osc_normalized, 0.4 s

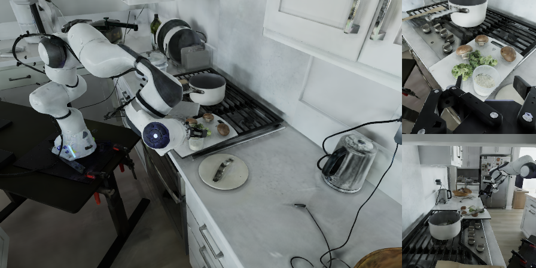R 623 -25 169, -6 84 -54, 100 8 0, 87. Camera 905 -755 744, -25 76 -61, 95 31 0

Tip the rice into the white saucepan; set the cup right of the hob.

[0.040, 0.066, -0.140, 0.092, 0.022, 0.130, -1.00]
